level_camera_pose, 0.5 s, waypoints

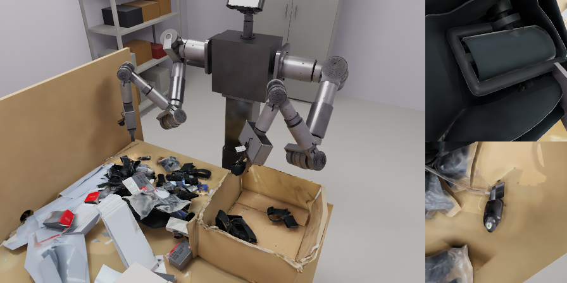R -389 797 1225, -3 100 -3, -32 2 95, 80. L 108 711 870, -33 94 -4, -26 -5 96, 44. Camera 957, 0 56 83, 100 0 0
R403699556497600497468502595080 L527678467467594496474495596044

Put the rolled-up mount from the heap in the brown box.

R402699556 L537723458475595481463509593039
